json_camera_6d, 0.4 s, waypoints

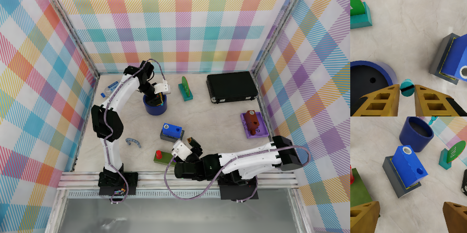R 38 141 821, -35 -43 83, 68 -73 -10, 69. L -79 -85 941, 48 42 77, 12 84 -54, 15. Camera 967, -1 -50 -87
{"right": {"position": [0.038, 0.141, 0.821], "rotation": [-0.649, -0.530, -0.546, 0.677, -0.730, -0.096], "gripper": 0.069}, "left": {"position": [-0.079, -0.085, 0.941], "rotation": [0.867, -0.353, -0.353, 0.122, 0.835, -0.536], "gripper": 0.015}}

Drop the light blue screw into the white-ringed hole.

{"right": {"position": [0.038, 0.141, 0.821], "rotation": [-0.650, -0.530, -0.545, 0.677, -0.730, -0.098], "gripper": 0.070}, "left": {"position": [-0.060, -0.014, 0.887], "rotation": [0.863, -0.352, -0.363, 0.140, 0.856, -0.498], "gripper": 0.000}}
